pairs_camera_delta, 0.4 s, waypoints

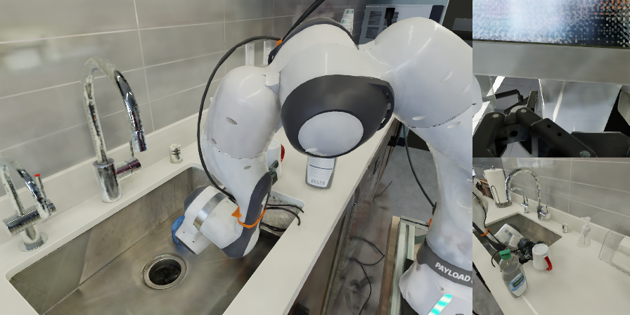R 87 2 866, 61 -62 50, -77 -30 56, 84. Camera 477, 0 -88 -48

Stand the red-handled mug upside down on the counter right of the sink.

position x=-2 y=+3 z=+2 rotation rx=-0.6 ry=-0.8 rz=+0.3 grip=-36
